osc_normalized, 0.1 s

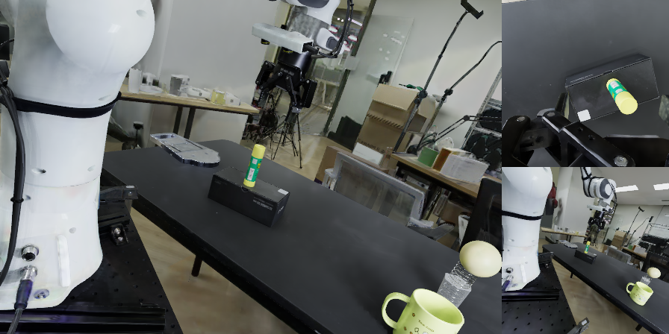R 447 150 293, -6 5 -100, -22 97 6, 84. Camera -47 -442 430, 59 73 -34, 81 -52 27

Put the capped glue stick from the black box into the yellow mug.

[0.025, 0.043, -0.044, -0.010, -0.011, -0.001, -1.00]
